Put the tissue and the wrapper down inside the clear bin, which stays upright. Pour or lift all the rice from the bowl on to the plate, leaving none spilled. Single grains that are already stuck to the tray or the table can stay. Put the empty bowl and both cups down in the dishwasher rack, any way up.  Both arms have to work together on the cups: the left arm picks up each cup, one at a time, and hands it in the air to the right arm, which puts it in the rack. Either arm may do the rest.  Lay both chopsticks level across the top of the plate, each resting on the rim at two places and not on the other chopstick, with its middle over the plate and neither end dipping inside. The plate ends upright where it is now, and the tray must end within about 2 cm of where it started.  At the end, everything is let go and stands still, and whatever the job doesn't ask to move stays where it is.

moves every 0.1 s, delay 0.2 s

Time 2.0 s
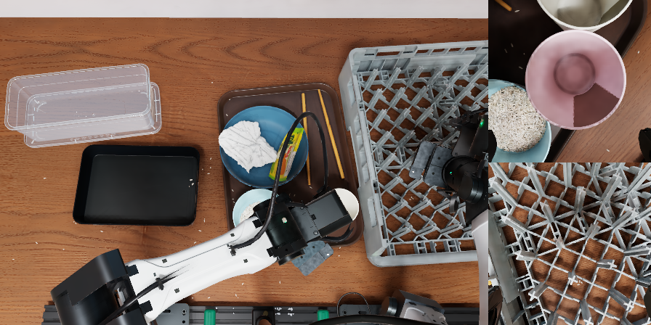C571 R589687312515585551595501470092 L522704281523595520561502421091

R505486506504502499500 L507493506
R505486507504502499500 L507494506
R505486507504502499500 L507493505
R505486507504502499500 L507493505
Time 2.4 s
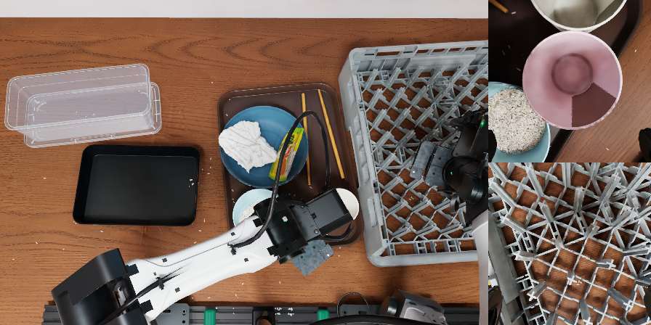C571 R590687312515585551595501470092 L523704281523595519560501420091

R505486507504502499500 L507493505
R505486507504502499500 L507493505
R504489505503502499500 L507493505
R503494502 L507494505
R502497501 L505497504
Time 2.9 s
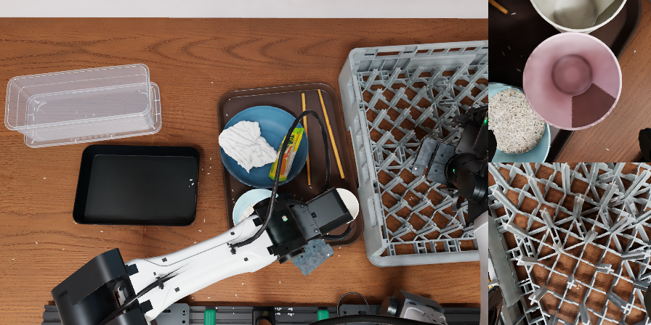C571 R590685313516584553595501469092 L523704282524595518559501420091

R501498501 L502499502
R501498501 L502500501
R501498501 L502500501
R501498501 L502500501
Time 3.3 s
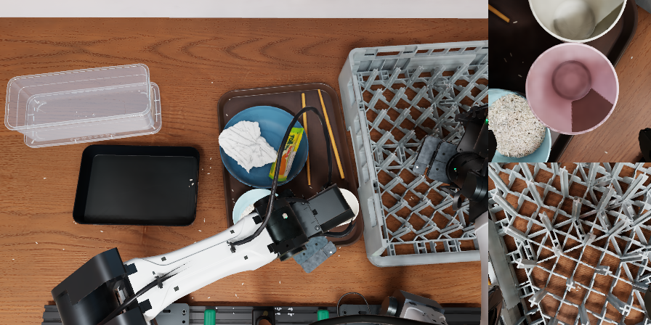C571 R591684314516583553595501469092 L524702282525595519559500419091

R501498501 L502500501
L502500501
L502500501
hold
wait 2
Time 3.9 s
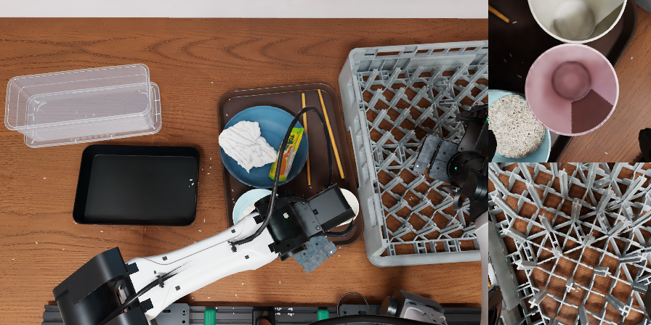C571 R591683314517583553595501468092 L524703282525595519559500419091

hold
L506505502
L512511504501500499500
L511521504500499501500
L505528502
L501530501499499503500
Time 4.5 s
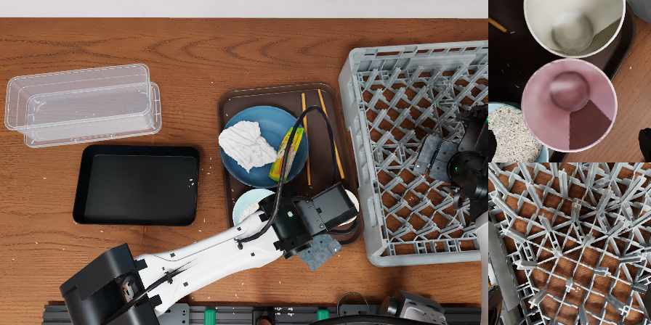C571 R591683314517583553595501468092 L527704284527594519559500419091

L496532500499500504500
L495530499498500505500
L496526500498500504500
L495517499499499503500
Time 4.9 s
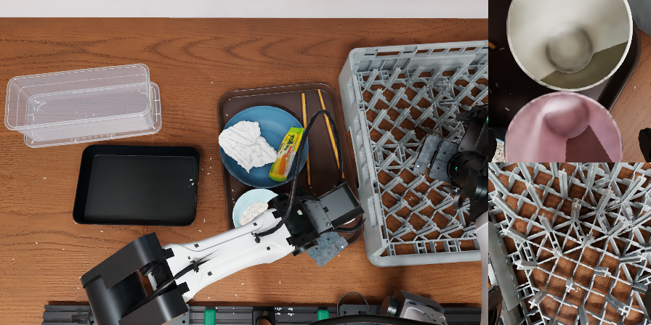C571 R591683314517583553595501468092 L532711286528594520559499419091

L493511498499499503500
L492509497499500503500
L492509497499500503500
L492509496499500503500
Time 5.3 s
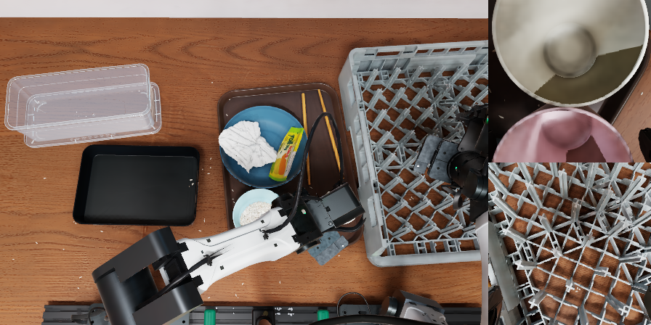C571 R591683314517583553595501468092 L533714287528594520559500419091

L492509496499500503500
L492509497499499503500
L492509496499500503500
L492509497499500503500
L492509497499499503500
L492509496499500503500
L492508496499500503500
L492508497499499503500
L492508497499499503500
L492508496499500503500
L492508497499500503500
L492508497499499503500
L492508497499499503500
L492508497499499503500
L492508497499499503500
L492508496499500503500
L492508496499500503500
L492508497
L493507497
L493507497
L492507496
L492506496500500501500
L490509495499500502500
L490510495
L493506496
L494504497
L495502498
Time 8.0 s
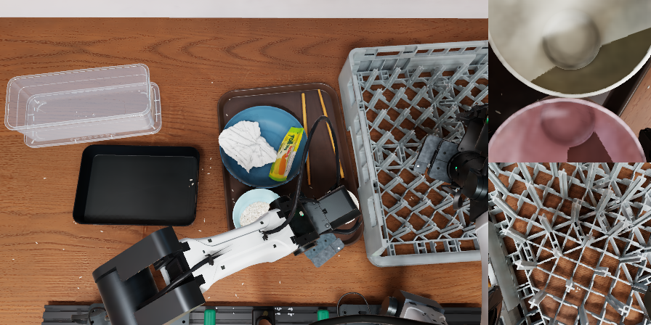C571 R591683314517583553595501468092 L531717286526595519559500419091

L495502498
L495502498
L496501498
L498498499
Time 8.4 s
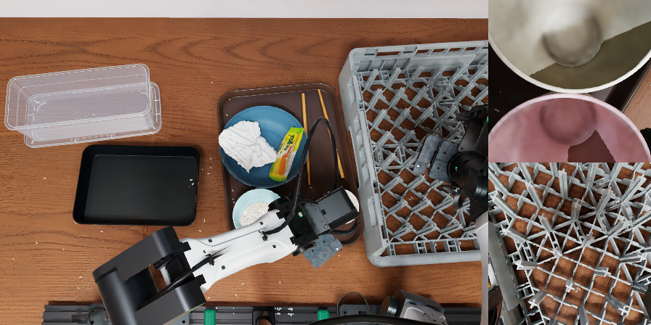C571 R591683314517583553595501468092 L530718286525595519559500419091

L500497500
L501496500
L501496500
L501496500
L501496500
L501496500
L501496500
L501496500
L501497500
hold
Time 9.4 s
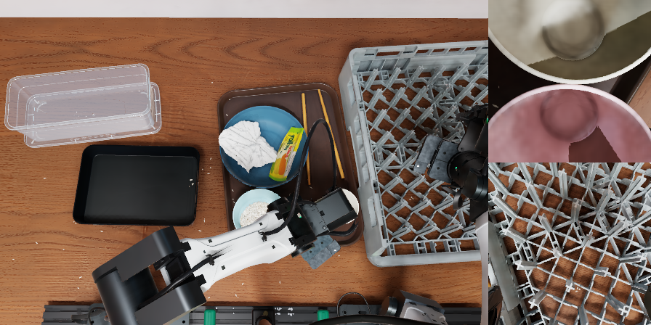C571 R591683314517583553595501468092 L529718285525595518559500419091

hold
hold
L500500500500500500460
L500500500500500500460
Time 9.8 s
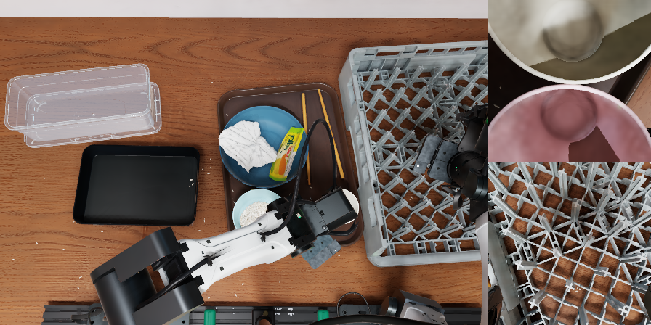C571 R591683314517583553595501468092 L530718285525595519559500419091

L500500500500500500460
L500500500500500500460
L500500500500500500460
L500499500
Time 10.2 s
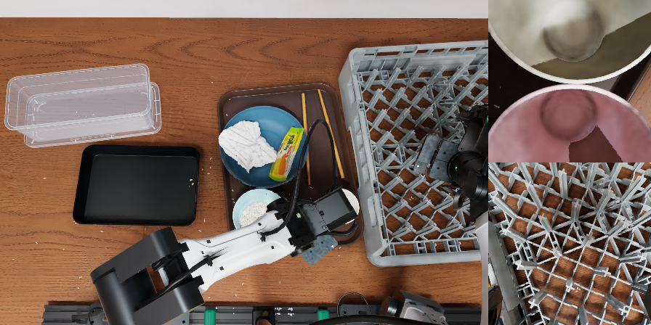C571 R591683314517583553595501468092 L530718285525595519559500419074

L500498500
L504485501501500499490
L507472503502500497490
L507452501502500497490
L509436500502500495490
R493500499504499504500 L505429503501496491490
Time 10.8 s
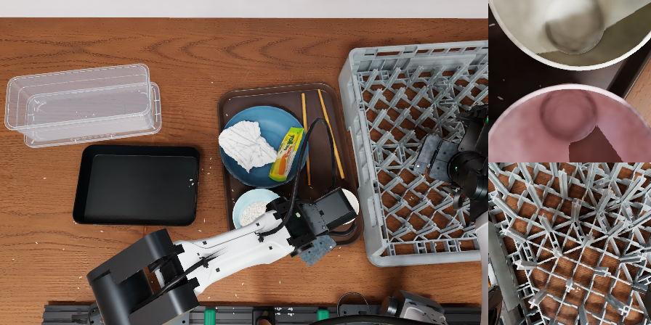C571 R591683314517583553595501468092 L528715285523596518559501419074

R486499498508499508500 L501430506500492487490
R473498499515500518500 L493450512495485481490
R460500499519499527500 L488468518491478477490
R448502500520497537500 L485482522487474472490
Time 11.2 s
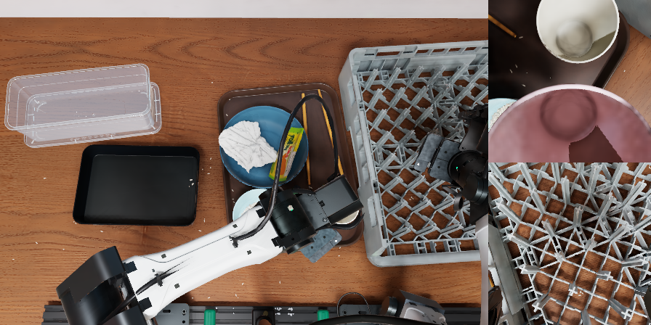C571 R590682315515580558595505468092 L527695285529593520563497422074

R441502500520495543500 L482492520482473470490
R433502499517490548500 L482493521480474467490
R428501498515486551500 L483491521479475464490
R426506497508481553500 L483489521478478462490
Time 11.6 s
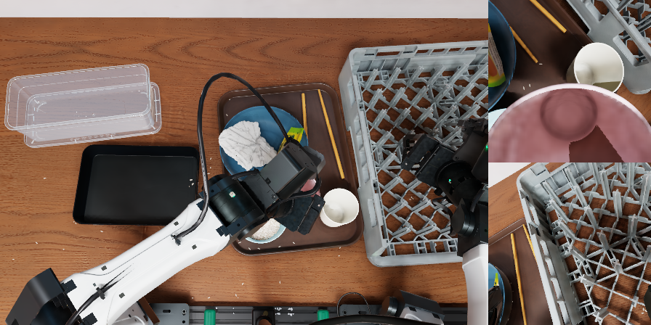C571 R578679317493563577588541475092 L521687296553581526576469443074

R426511494501477554500 L483490521476481461490
R425511491495472551500 L483495523474485461490
R425511487490468548500 L483501523472488461490
R429509484487466542500 L483500523473493462490
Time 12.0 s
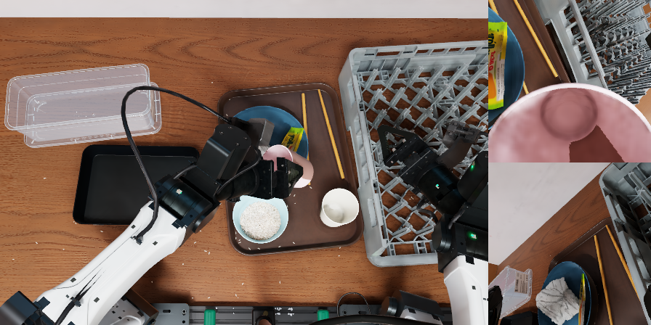C571 R561676321457535584561579498092 L514681309574556536566431470074

R433510482483464538500 L483502522473497463490
R440513485481463531500 L489507517475501467490
R445515488480463526500 L494512513476504471490
R450518490480467519500 L506521506477505477490
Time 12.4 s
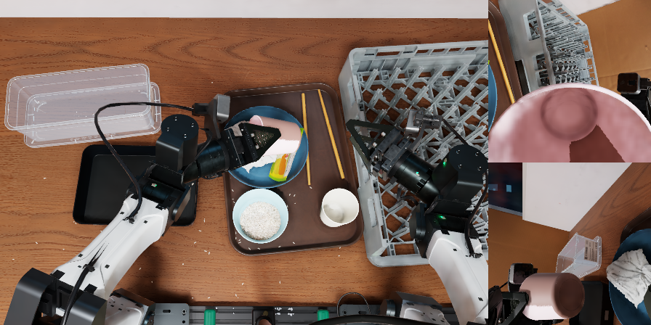C571 R541674323424510564525596514092 L506676322587523543532407485074

R454515493482471513500 L513527503478505482490
R460509497487481508500 L513526500481504488490
R464505501491489505500 L509522500485503492490
R468502503495495503500 L506514497490503496490
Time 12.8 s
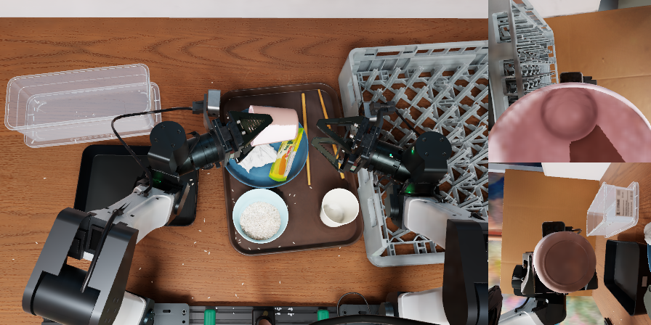C571 R527679324408501538503600504092 L506677327592503540506400494074

R472502506497499501500 L505510497493503498490
R480502507 L504508497496503499490
R486501507 L503507497497503500490
R491502504 L503509497497503501490
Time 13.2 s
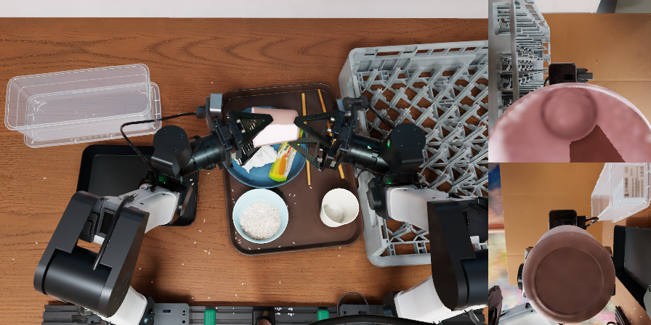C571 R517680325405500531500600498092 L507678327592501539500400500074

R493503501 L503510498497502501490
R494503499 L503510498497502501490
R495503498 L503510498497502501490
R494502497 L503510498497502501490
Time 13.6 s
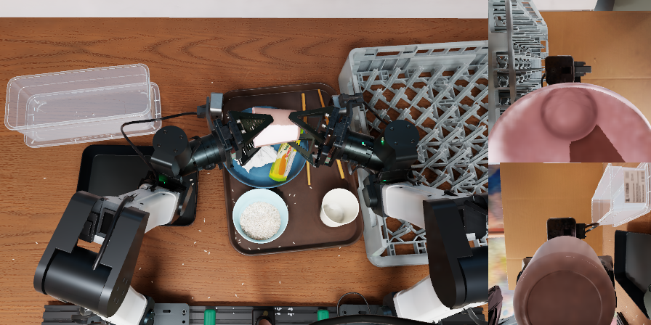C571 R516680327406500533499600498092 L507678327592500538500400500074

R494502497 L504510498497502501490
R494502497 L503510498497502501490
R494502497 L503510498497502501490
R494502497 L503510498497502501490
R496502498 L504510498497502501490
R498502499 L503510498497502501490
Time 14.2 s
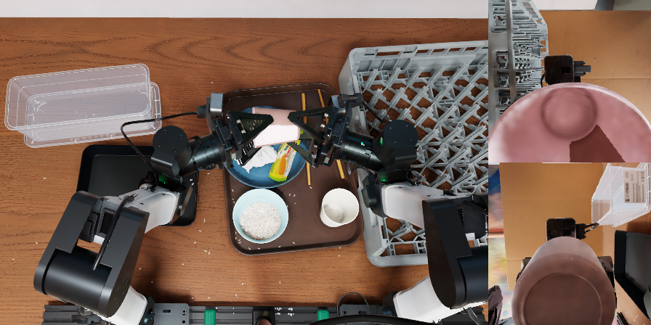C571 R515680327406500533499600498092 L507678327592500538500400500074

L503510499497501501490
L502510499497501501490
L502510500497501501490
L502509500497501501490
L502509500497501501490
L502509500497501501490
L502509500497501501490
L502509500497501501490
L502507500
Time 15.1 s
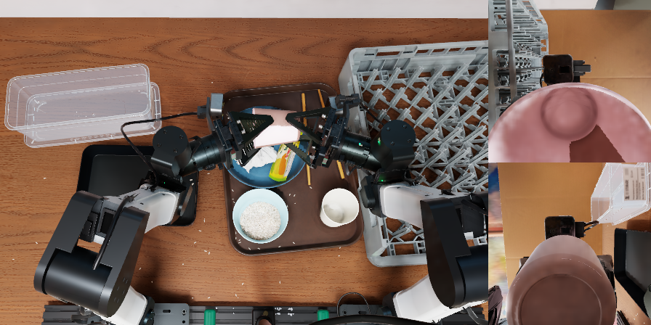C571 R514680326405501532500600497092 L507678326593500538500400500074

L501504500
hold
hold
hold
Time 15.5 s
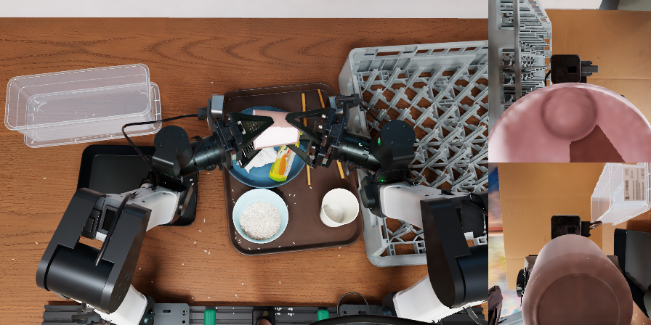C571 R514680326405501532500600498092 L507680326593502537501400503074

R500500500500500500460
R500500500500500500460
R500500500500500500460
R500499499500500500460
R500498499501500500460
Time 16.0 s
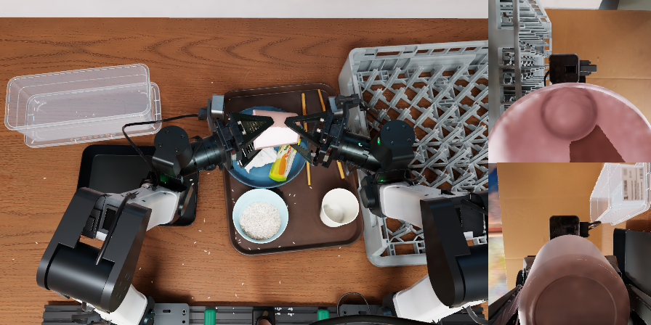C571 R514681326405501532500600497063 L507680326593501537501400503074

R500498499501500500460
hold
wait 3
L501500500500500500518
L501500500500500500518
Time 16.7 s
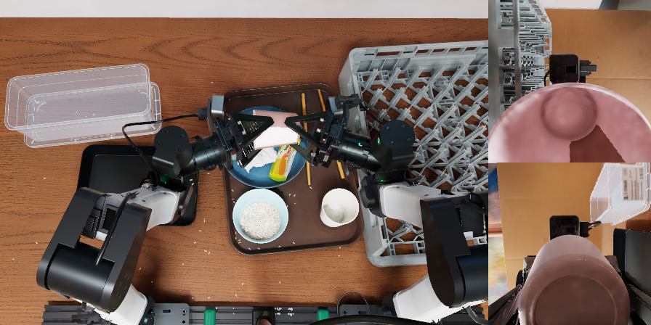C571 R514681326405501532500600497063 L507680326593501537501400503074

R501499500 L499499500500500500516
R502499500 L498496500
R510496498 L492490497503500499500
R519492496501500501490 L486484495505500498500
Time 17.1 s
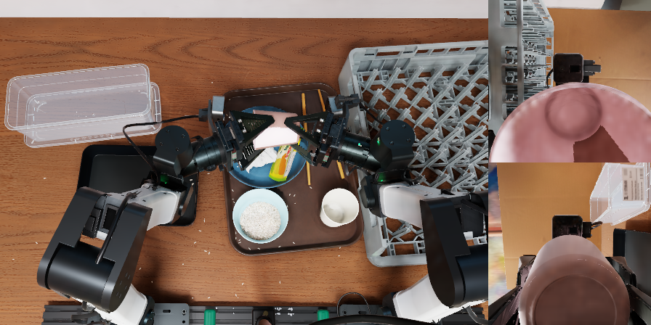C571 R514681326405501532500600497063 L507681326593503537501400504091

R532492491500503499490 L478485491505500498500
R544494487500507498490 L471486489505499499500
R548496482500514494490 L474489486505500501500
R549499482500520490490 L480492483505500502500
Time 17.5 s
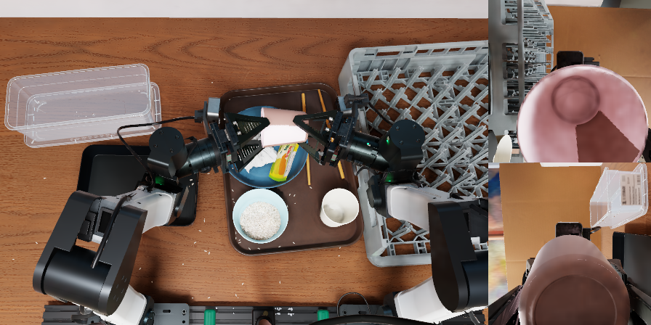C571 R520680327407502536500600497063 L504680325593502536501400504091

R546497482502523486490 L500495478507500508500
R545496487506525483490 L516497475508499512500
R545493491506524479490 L533489476516499518500
R546491494505524477490 L541483481521499522500
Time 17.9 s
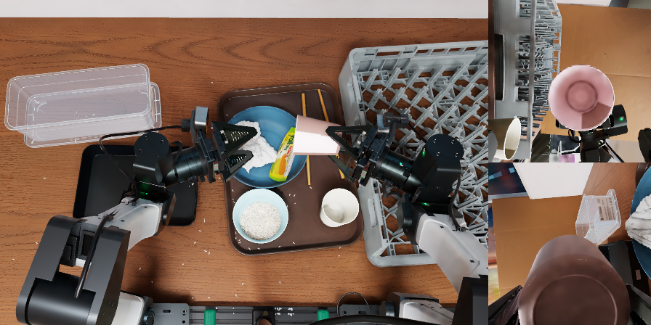C571 R535679320416514553508599487063 L500682319593509534506401509091

R548489495504522473490 L543483486525500526500
R550482497504521470490 L544478493530501528500
R554484494501519466490 L544487494530505532500
R557487492497517463490 L544496495529508535500
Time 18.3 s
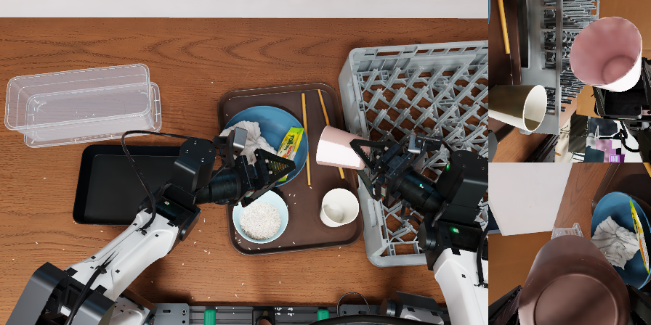C571 R547681314436535568526594476063 L516686305591534524534406504091

R562492491490514459490 L543497498530512535500
R565497490485511458490 L542498498530515535500
R567498489481507457490 L535497502530519532500
R568499486478504457490 L531497505530522530500
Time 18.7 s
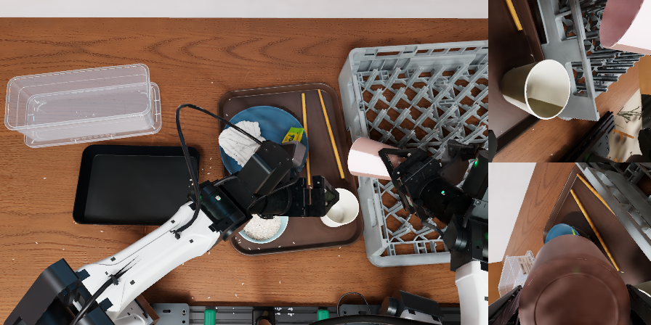C571 R562680309463563568551575458063 L532690295574565515567429479091

R562503486476499459490 L519506511528525529500
R557508486474496461490 L512513514526527529500
R546520487475495468490 L505516516524528527500
R537526488478496473490 L504515517523528524500
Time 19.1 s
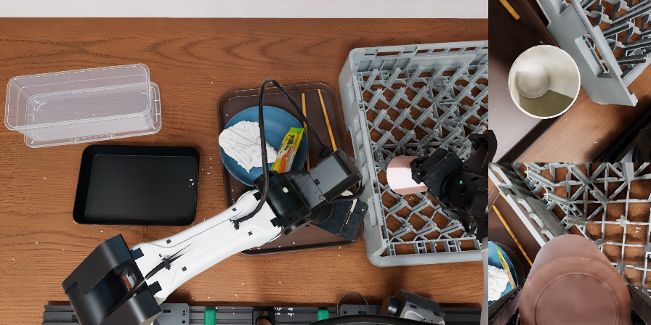C571 R579681303494588548573536442063 L540695290549586511577463448091

R524521491486497482490 L504509516519523518500
R516517493491499489490 L503504515516517513500
R510514494495501494490 L503497514512510506500
R505512495496501497490 L504493513509505502500
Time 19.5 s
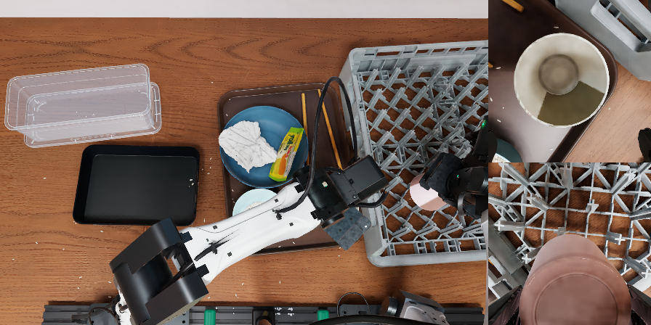C571 R589687301515594530582505443063 L540703291528595512565491425091

R502509496497501499490 L505491512507502500500
R501508497497501500490 L505491511506500499500
R501508497497502501490 L504492510505499499500
R500508497498502501490 L504492510505499499500
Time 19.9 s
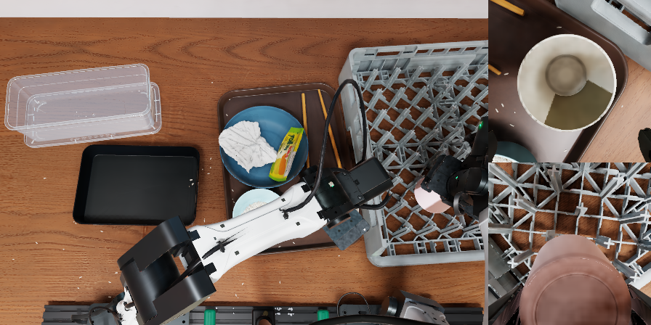C571 R591688300519594529582501443063 L540704291524596514560497420091

R500507497 L504492509505499499500
R500507497 L505492510505499498500
R500507497 L505492510505499498500
R500507497 L505492509505499499500
R500507497 L505492509505499498500
R500506497 L505492509505499498500
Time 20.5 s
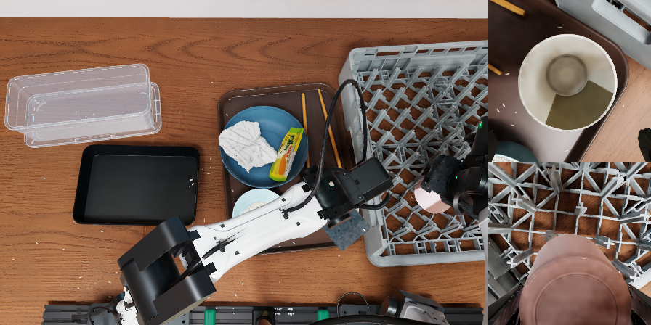C571 R591689300519594528583501444063 L539704291524596514559497420091

R501504498 L505492509505499498500
R501503499 L505492509505499498500
R501502499 L504492509505499498500
R501502499 L504493509505499498500
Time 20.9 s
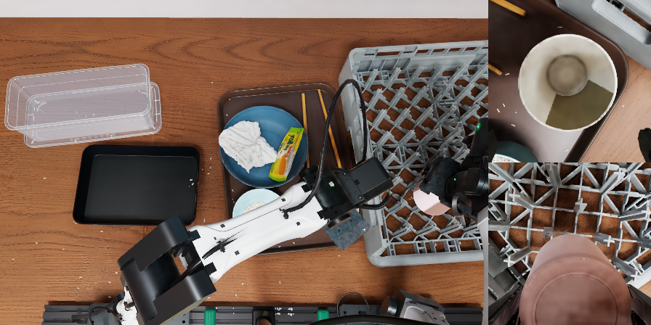C571 R591690300518594527583500444063 L539704291524596514559497420091

R501502499 L505493509504499498500
R501502499 L504493508504499498500
R501502499 L504493507504499498500
L504493507504499498500
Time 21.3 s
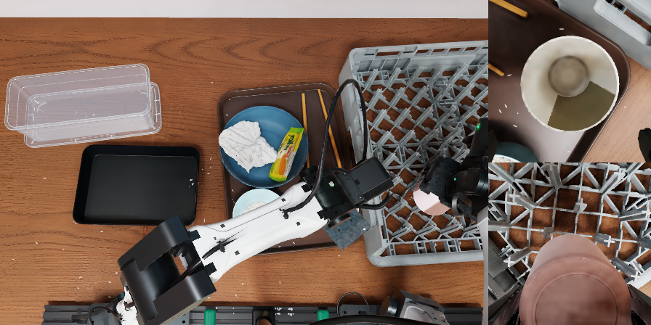C571 R591690299518594527582500443063 L539704292524596515559498420091

L504493507504499498500
L504493507504499498500
L504493507504499498500
L503494505503499499500
L503494504
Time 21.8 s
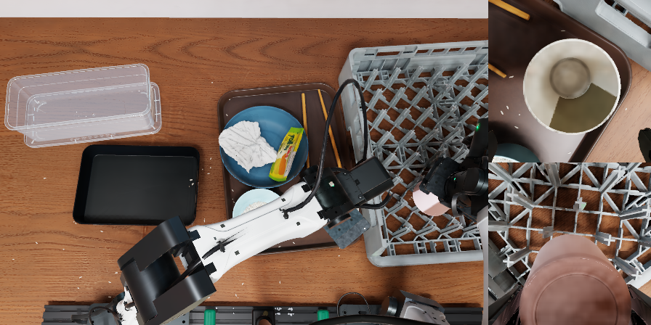C571 R591690299518595527582501443063 L540703293524596517560499420091

L503495503
L502497501
L501498500
hold
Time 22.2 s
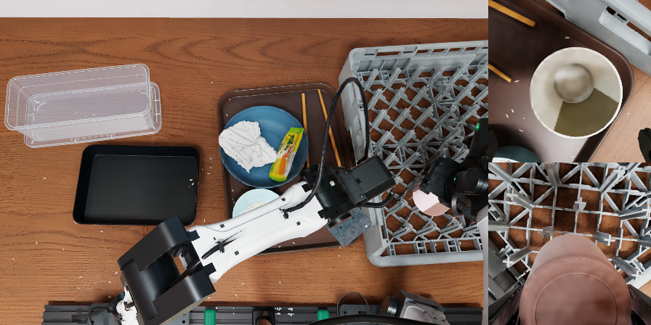C571 R591690299518595527582501443063 L540702294525595519560500420091

hold
R500502500 L503500501
R500505500 L506502502500500498500
R500505500 L506502502
R500506499 L505506501
R500506500 L505510500
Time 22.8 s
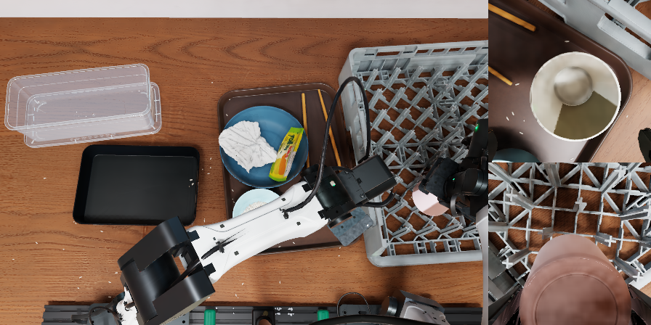C571 R591691299518595527582501443063 L541702294526595520560500420091

R500506500 L505510500499499500500
R500506500 L505510500
R500507500 L505510500
R500507499 L504510500
